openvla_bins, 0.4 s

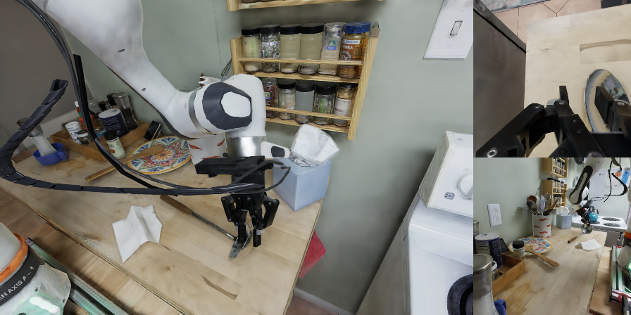R 28 176 499, 3 100 -2, -80 4 60, 34. Camera 513, -8 -81 -58

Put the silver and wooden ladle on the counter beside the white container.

105 83 94 128 128 128 179
